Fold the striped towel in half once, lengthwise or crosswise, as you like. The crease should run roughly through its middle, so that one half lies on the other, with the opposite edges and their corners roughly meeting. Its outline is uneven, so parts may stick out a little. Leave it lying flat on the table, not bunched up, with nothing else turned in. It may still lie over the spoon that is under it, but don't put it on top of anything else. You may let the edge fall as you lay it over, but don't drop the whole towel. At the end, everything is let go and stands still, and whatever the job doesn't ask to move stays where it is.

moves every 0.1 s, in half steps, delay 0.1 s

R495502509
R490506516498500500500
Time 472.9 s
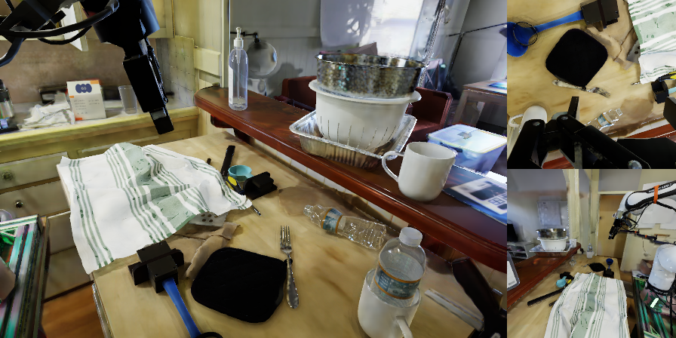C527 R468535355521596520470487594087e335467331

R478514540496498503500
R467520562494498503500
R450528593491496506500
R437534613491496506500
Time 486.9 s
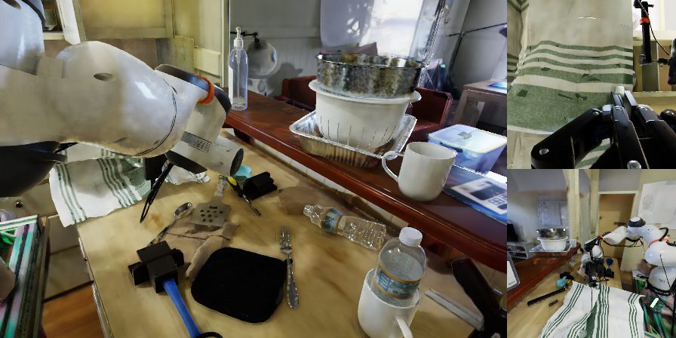C527 R417566447414493551506400496009e439512314

R489514484501494494492
R489514484501494494492
R490512485501496496492
R492510489
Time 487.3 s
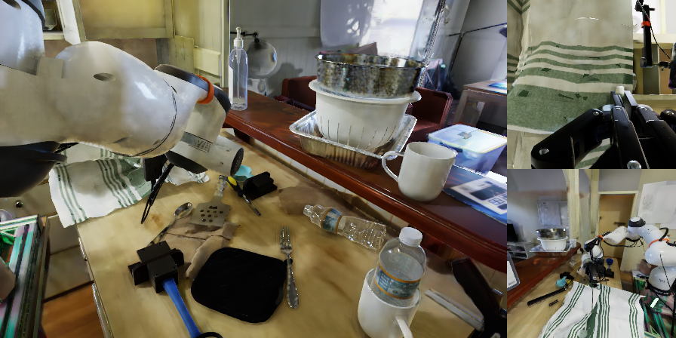C527 R416567446413494549505400495009e439512314

R495508493
R495506495
R495502497
R496502499
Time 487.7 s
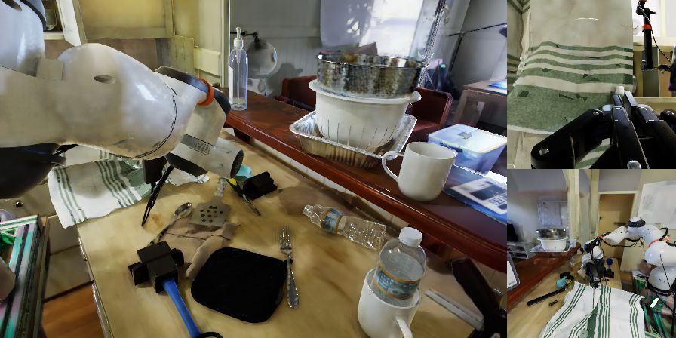C527 R416568445413494549505400495009e439512314

hold
hold
hold
R500500498498500498540
R502502498498500500540
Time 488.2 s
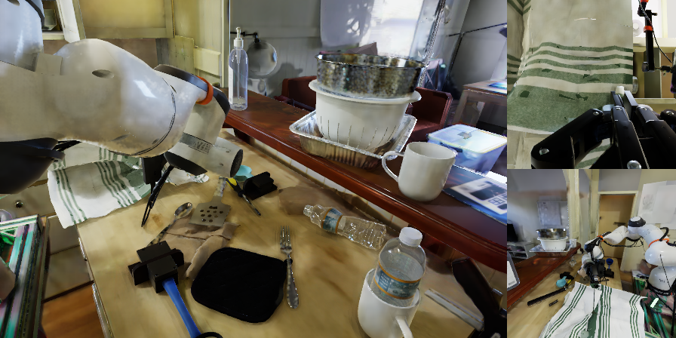C527 R415568445413495548504400496010e439511315

R504502497500500500540
R507504495500500500540
R509504492500502500540
R513506490500502500533
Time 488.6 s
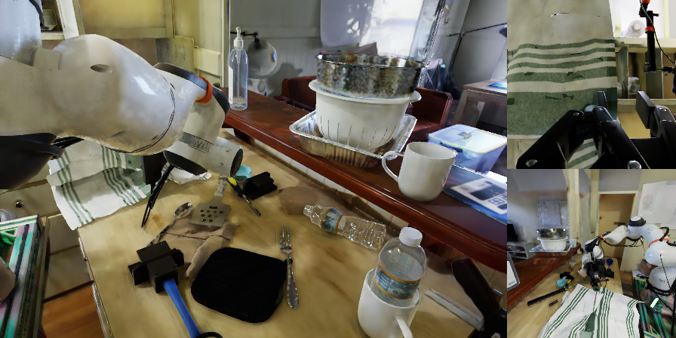C527 R415569444412496548503400497046e438510315

R522504474496502499523
R532504460493500495514
R552504433486500490506
R567504414482500487500
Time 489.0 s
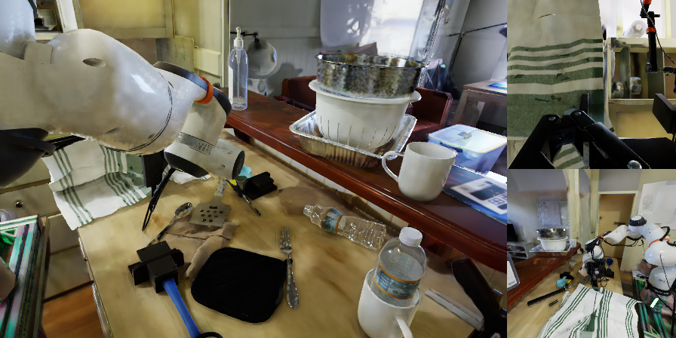C527 R417569440412498548501400498070e436507313

R576484405471502482500
R579464400464502477500
R564428419457502472500
R549402437452500469500
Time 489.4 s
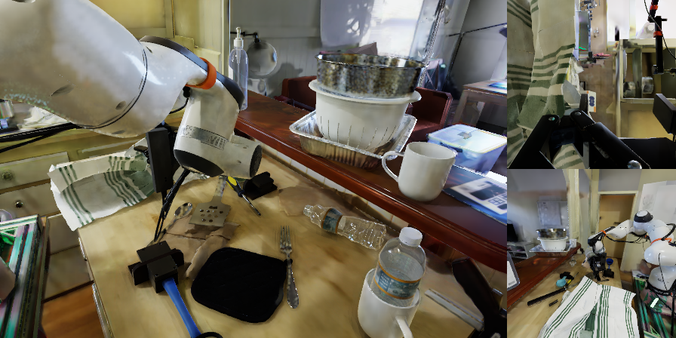C527 R428565426413510549494401509070e427496311

R532398458452498469500
R524406472455500471500
R519430483464502479500
R519448491473506486500
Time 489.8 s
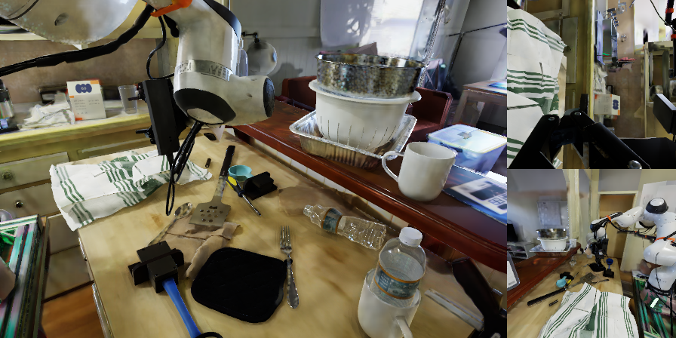C527 R431552420415532541478407528070e415481313

R519466495485508494500
R520474499492508499500
R520476501498510502500
R521474505500510502500
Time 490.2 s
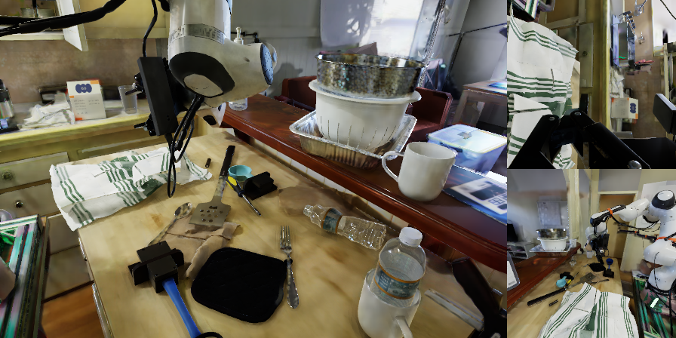C527 R431551418416539538474410535070e409474317

R521474505502510502500
R519474505502508502500
R517476505502508502500
R511482504
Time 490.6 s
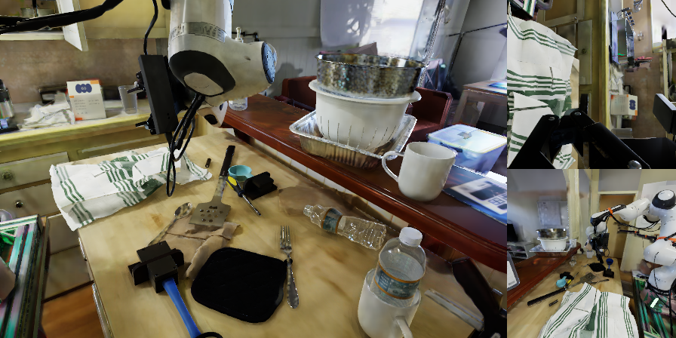C527 R433549419417538541476410535070e409474317

R505488503
R500496502
hold
hold
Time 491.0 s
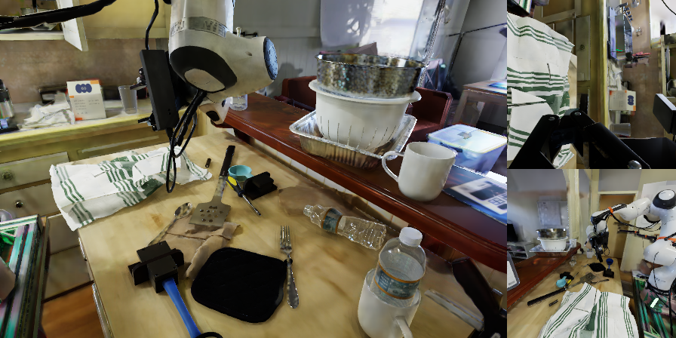C527 R433547419418538542476409535070e408474317

hold
hold
hold
hold
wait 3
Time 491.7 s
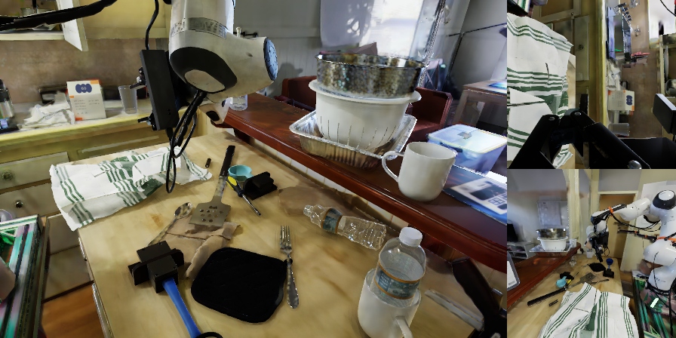C527 R433547419418537543477409535070e408474316

hold
hold
hold
hold
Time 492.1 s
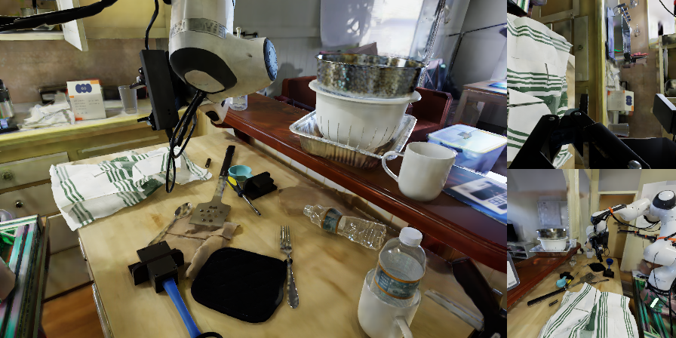C527 R433547419417537542477409535070e409475316

done
